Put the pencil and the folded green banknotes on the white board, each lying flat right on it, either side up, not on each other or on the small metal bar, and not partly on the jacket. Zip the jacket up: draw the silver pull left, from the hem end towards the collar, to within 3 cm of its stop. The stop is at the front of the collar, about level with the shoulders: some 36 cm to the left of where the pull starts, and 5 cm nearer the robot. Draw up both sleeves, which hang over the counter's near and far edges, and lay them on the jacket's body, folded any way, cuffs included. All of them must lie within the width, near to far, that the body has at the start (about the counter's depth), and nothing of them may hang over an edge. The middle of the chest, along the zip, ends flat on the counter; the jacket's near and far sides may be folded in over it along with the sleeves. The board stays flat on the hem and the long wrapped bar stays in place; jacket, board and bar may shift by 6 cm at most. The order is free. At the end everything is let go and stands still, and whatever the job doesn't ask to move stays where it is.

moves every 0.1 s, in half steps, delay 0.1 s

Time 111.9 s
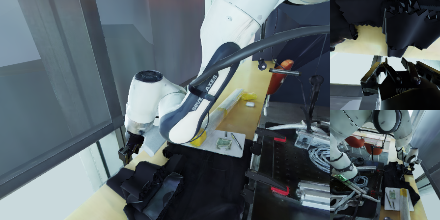C524 R457603371467592522453504412053e570480338

R445574529496500497500
R444584530
R450576525
R458570519
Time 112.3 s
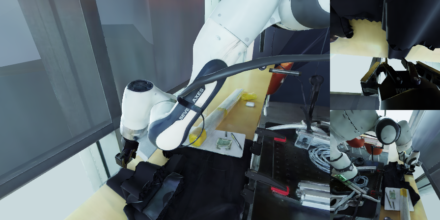C524 R452612374470593521453504412053e568491340

R466562512
R471552510
R477540507
R481532507
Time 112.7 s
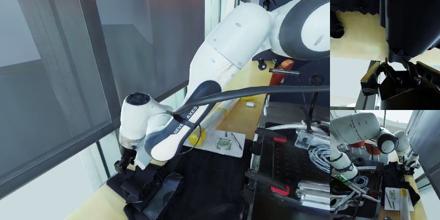C524 R449621376469593520452504412053e567503341

R485526505
R487524504
R490522503
R489522501
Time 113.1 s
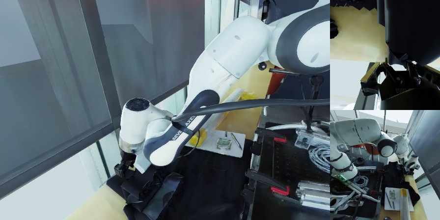C524 R448625377469593520452503412053e567509341

R491522500
R491518500
R494512501
R494508501
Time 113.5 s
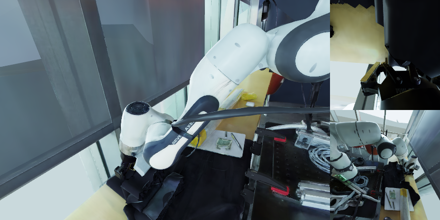C524 R447627377469593520452503412053e567513341

R496504500
R496502500
R496500500
hold
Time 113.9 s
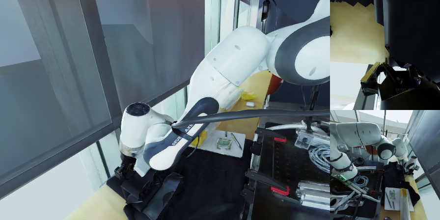C524 R447628377469593521452503412053e567514341

hold
hold
hold
hold
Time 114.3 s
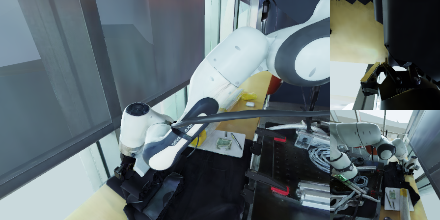C524 R446628377468593520453503412053e568514341

R500500500500500500460
R500500500500500500460
R502500499499500498460
R502500499499500498461
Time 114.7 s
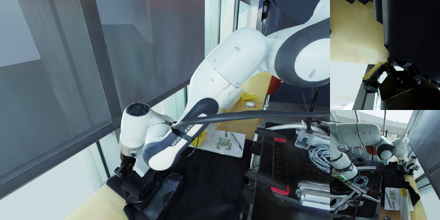C524 R446628377468593520453503412034e568515341

R500500496500500500471
R500500496500500500479
R500500496500500500480
R500500496500500500480
R500500496
R500500496
R500500496
R500500496
R500500496
R500500496
R500500496
R500500496
R500500496
R500500496
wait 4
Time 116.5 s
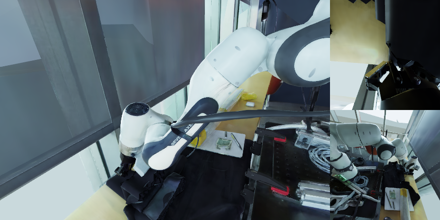C524 R446628377469593520453503412021e567514341

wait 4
R493464508504500509490
R487428515511500517490
R490392516512500519490
R500366513512500514490
R520354504508502507490
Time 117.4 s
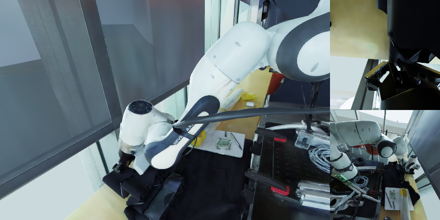C524 R443622378462589523453503412021e567509340

R538352495506502504490
R563364478
R581376466
R599402456500500496490
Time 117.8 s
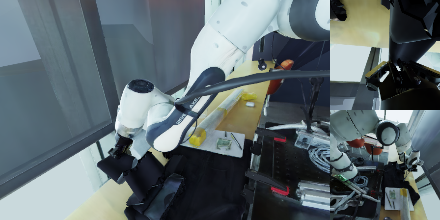C524 R444603377458587526453503412021e568491338

R607420449496500493490
R595438457496500493490
R593468458493500486490
R591492459488500479490
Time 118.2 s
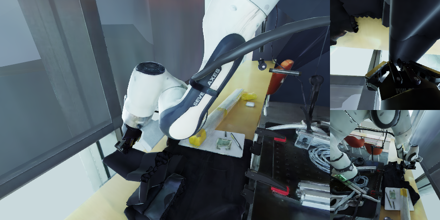C524 R455594370461589524453503412021e572474334

R574502470488500481490
R556528481482498473490
R535544494480498468490
R518536505482498473490
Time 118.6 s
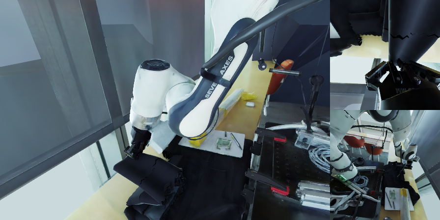C524 R466597363472594518452503412021e575469334

R501538515483498475490
R492544520484498477490
R492552520484498477490
R490546521487496482490
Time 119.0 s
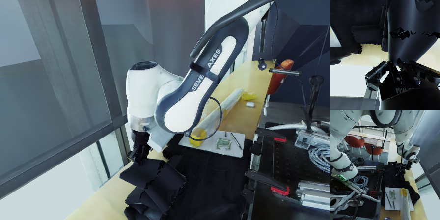C524 R470602361485598510452502412021e574472339

R488542521488496484490
R488536521488496486490
R487530520488496486490
R487526520489496487490
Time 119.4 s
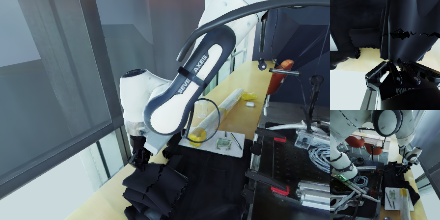C524 R470608361494600504453501412021e572478342

R489526519489498487490
R491526518489498487490
R493526517489498487490
R493522517492498493490
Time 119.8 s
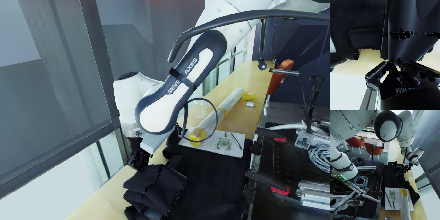C524 R470610361500600501453501412021e571483343

R493516517494498496490
R491510518495498498490
R491506518
R491502518
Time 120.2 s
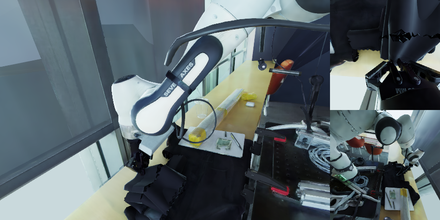C524 R470613361503600499453501412021e570487343

R491502518
R491502518
R492500515
R497500513
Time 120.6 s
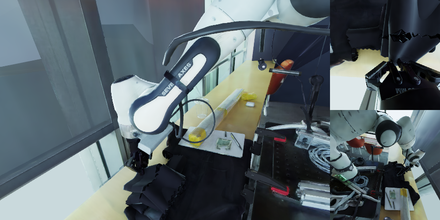C524 R469613361503600497453499412021e570488344

R501500511
R503498510
R504498509
R506498508
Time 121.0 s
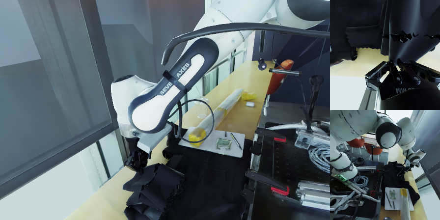C524 R468613362502600496453498412021e570489345

R505500506
R505500506
R505500506502498499526
R505500506502498499526
R505500506502498499525
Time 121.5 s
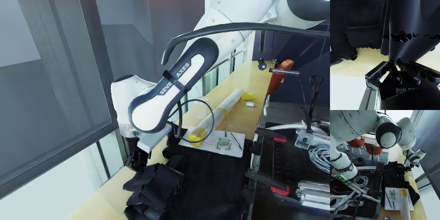C524 R468613362502600496454498411025e570489345

R504500503502500499516
R502500495502502499507
R499498489
R499498489
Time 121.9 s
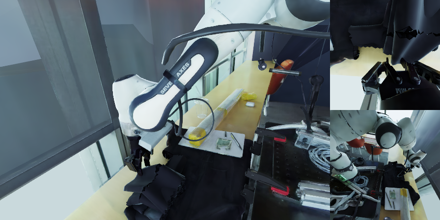C524 R469613364503600497454498411046e570489346

R499498489
R500498491
R501498493
R501498497
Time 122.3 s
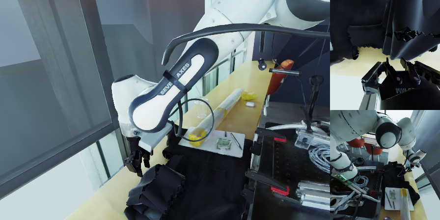C524 R469613363503600497455498411046e570489345

hold
R503452501
R504408500
R513368494
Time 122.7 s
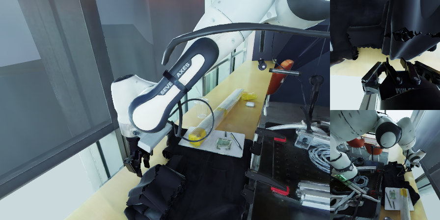C524 R468612363502600497454499411046e570488345

R522344487
R555358462
R582382435496502496500
R600428419492504493540
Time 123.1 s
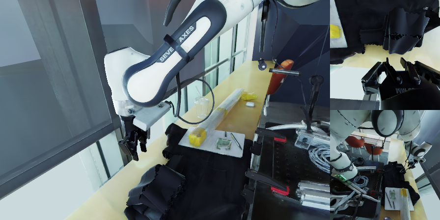C524 R469592362502600499454500411046e574475343

R604460413492504493540
R599482417491504496540
R591492419492506497530
R585494420493506499521
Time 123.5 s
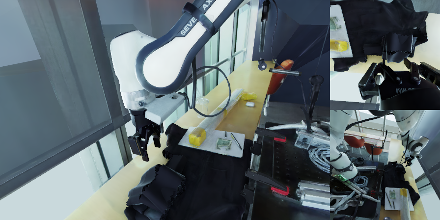C524 R483586352507600498452502412073e581460340

R580490422494506501512
R577488421494504501500
R577486421492504502500
R575486422492504502500
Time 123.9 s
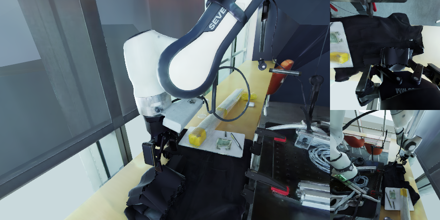C524 R495586342511599496450502413089e586453337

R574492423492506502500
R572498424494506501500
R570504425494506501500
R565520430494504501500
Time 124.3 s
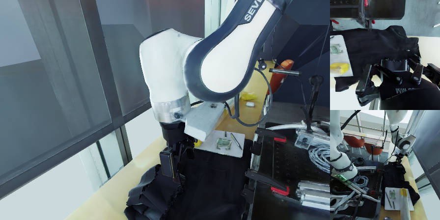C524 R507587332513599494449502414089e590447334

R561532434491504500500
R557540438491502500500
R549552446491502500500
R540560451491502500500
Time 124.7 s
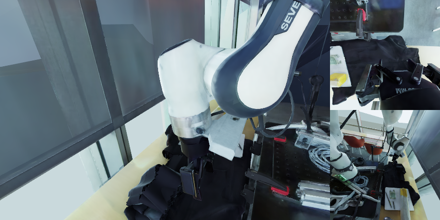C524 R519593324516598493448502415089e592446332

R531564454491502500500
R514552460491502500500
R506548463491502500500
R499544467492502502500
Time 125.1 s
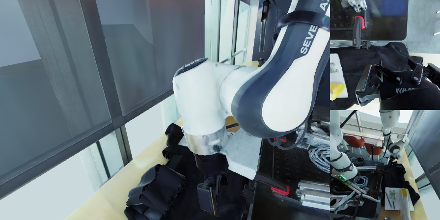C524 R527601320519598491448502414089e590447332

R497540468492504502500
R496536469493504504500
R492532470493502504500
R489526474493502504500
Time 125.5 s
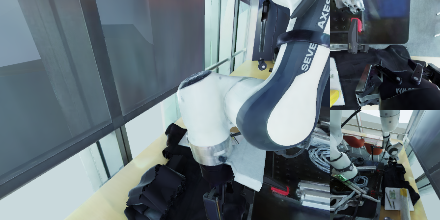C524 R530606318521597490448502415089e588450332

R488522475493502504500
R488522475495502503500
R488522475495502503500
R488520475494502505500
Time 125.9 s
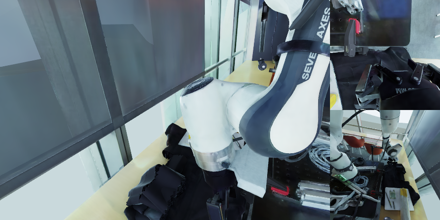C524 R532609317522597489448502415089e586451332

R482516478494502505500
R481512480496502504500
R479508484496502504500
R476506483496502504500
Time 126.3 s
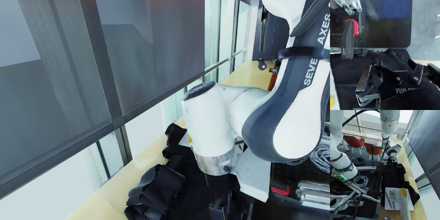C524 R533611316523597489448502414089e585452332

R477506485496502504500
R477506485496502504500
R478506487496502504500
R483504488
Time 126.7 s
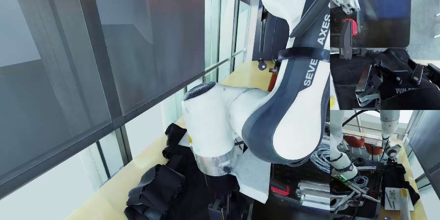C524 R532611315521597488447501415089e585452332

R487504493
R494502496
hold
hold
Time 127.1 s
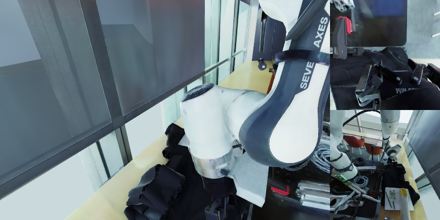C524 R530612313520597487447500415089e584453332

hold
hold
hold
hold
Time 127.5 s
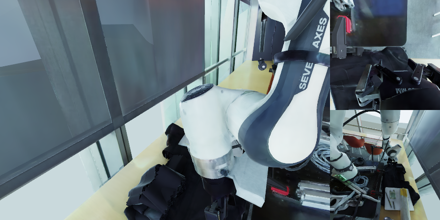C524 R530612313520597487447499415089e584453332

hold
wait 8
R509524491503500505500
R515548486507500510500
R515548486507500510500
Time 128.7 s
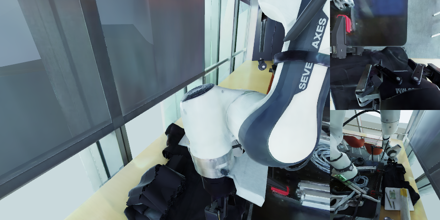C524 R530612313519597486447498415089e584454332

R518560487509500509500
R513560491511502508500
R509556496511502508500
R506552499509502504500
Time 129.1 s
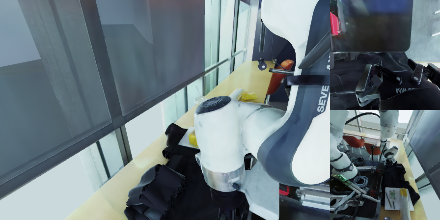C524 R532619310514598487448496415089e581457331

R504546500508502503500
R502540504507502501500
R496530506509502500500
R495528507507502501500
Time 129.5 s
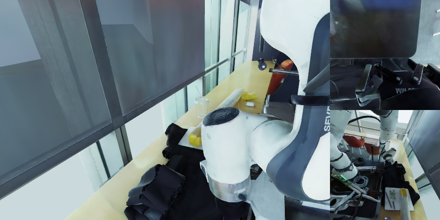C524 R534624309513598488448496415089e579460329

R492528506507502501500
R491530504507502501500
R491532504507502501500
R491532504507502501500
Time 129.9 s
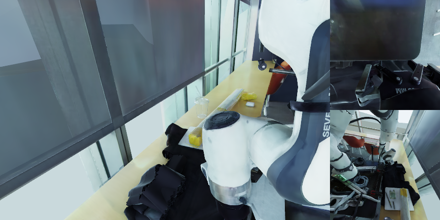C524 R535627309513598488448496415089e578462329

R491526504507502501500
R492522506507502501500
R490516507507502501500
R490514507507502501500
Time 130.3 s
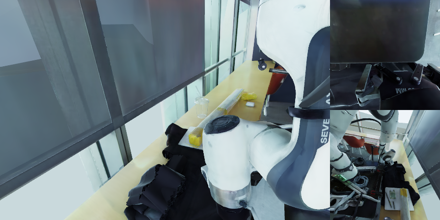C524 R535629309513598487448496415089e576464329

R490512507507502501500
R492512506507502501500
R493512504507502501500
R496510502
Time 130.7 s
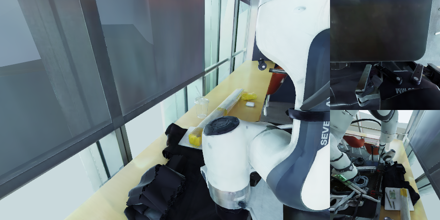C524 R534629310513599489447498415089e576464328

R498506501
hold
hold
hold
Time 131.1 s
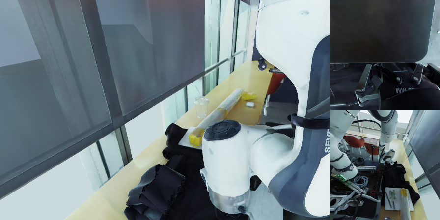C524 R534631310513599491447499415089e575465327

hold
hold
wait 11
R502496499500498500460
R502498499500498500460
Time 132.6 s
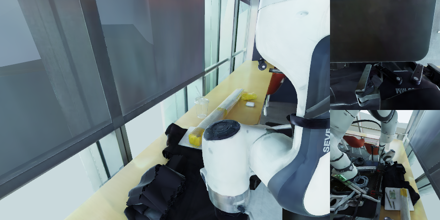C524 R533631310513599491447499415087e575465327

R501498497500498500460
R501498497500498500460
R501500497500500500460
R501500497500500500460
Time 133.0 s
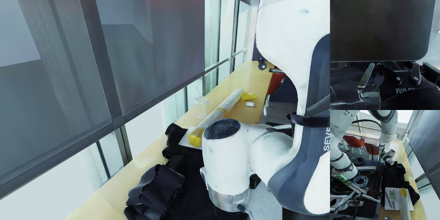C524 R533630310513599491447499415076e576465327

R501500497500500500460
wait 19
R509476509
R514450520
R521434534499500498490
R528424548
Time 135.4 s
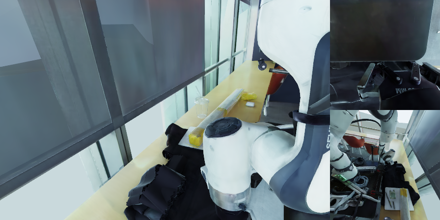C524 R534628310512599491447499415075e577463327

R533424566497500495490
R537428580496500493490
R531446576499502494490
R523464564499504494460
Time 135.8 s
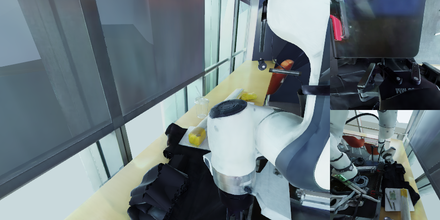C524 R537620313512599490449498414074e582456329

R517478552500506496460
R513486540500506496460
R510490538500508496490
R509490536500508496490
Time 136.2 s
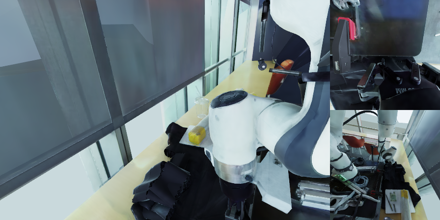C524 R538617316513599490450498413074e584453331

R506490535500506496490
R504492531500506496490
R503492528501506497490
R502494521
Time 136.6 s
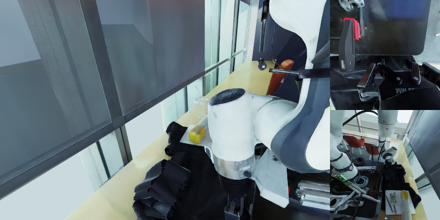C524 R539617318514599490449498414074e585453332

R503496514
R503498510
R502498508
R502498508
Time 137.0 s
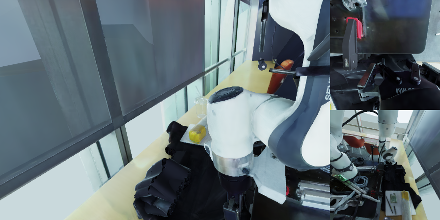C524 R539616319514599490448499414074e585452333

R502498508
R502500508
R502500508
R502500508
R502500508
R502500508
R502500508
R502500508
R502500508
R502500508
R502500508
R485474519496502491490
R465448529491502482490
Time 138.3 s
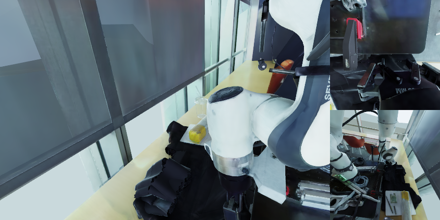C524 R539616319514598490448499415074e586452333

R442430540486502476490
R421422548482502473490
R411436551482502473490
R403452553480500474490
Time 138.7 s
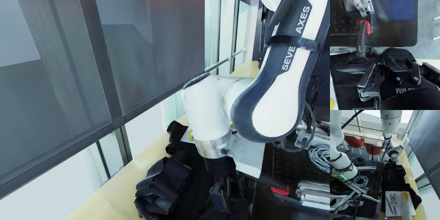C524 R534606324527595483447500415074e588450337

R419478538486500480490
R415500536487500482490
R408512535489500483490
R416518528491498487490
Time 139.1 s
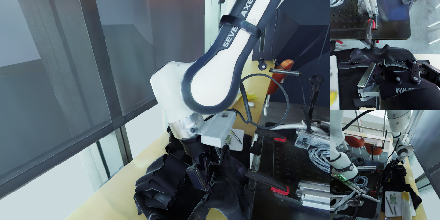C524 R526598331537590476447499415074e586454341

R404526536495498494490
R398536542
R410538536
R406550540503496505490
